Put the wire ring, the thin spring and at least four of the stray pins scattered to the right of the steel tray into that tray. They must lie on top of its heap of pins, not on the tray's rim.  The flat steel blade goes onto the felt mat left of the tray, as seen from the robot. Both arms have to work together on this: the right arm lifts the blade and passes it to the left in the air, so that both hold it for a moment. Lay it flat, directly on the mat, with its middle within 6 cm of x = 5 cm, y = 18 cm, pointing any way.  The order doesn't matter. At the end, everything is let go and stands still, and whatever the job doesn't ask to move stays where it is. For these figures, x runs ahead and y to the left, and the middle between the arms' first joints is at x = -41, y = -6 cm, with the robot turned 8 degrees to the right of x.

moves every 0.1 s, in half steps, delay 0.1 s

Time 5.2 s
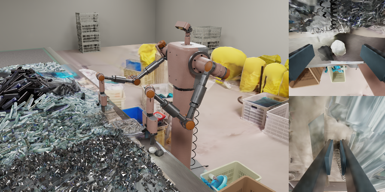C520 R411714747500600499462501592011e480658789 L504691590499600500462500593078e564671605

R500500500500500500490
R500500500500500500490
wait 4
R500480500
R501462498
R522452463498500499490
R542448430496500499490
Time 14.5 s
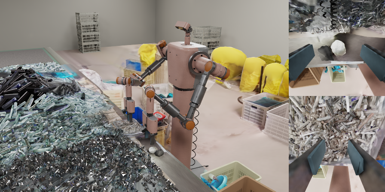C520 R469701682503599489459511590037e488652766 L504691590499600500462500593078e564671605

R398476548507440505500
R380490555508432507500
R382508555508434507500
R387522553508436507500
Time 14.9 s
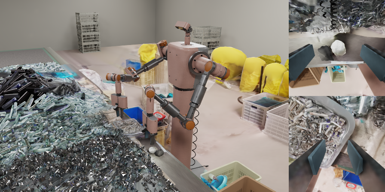C520 R449698692502600495420505560036e477642769 L504691590499600500462500593078e564671605

R423530536506446506500
R458536521505458504500
R485530507504476501500e512508491
R495524502502494501500e517514489
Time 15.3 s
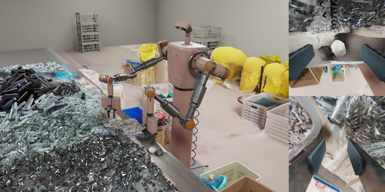C520 R435703699500600499404500527036e472638771 L504691590499600500462500593078e564671605

R501510498
hold
hold
hold
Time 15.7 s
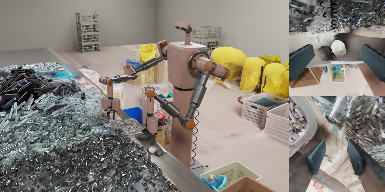C520 R434706699500600500403500525036e475639770 L504691590499600500462500593078e564671605

R499514497500500500479
R498528495500502500479
R499530497500502500492
R500526500
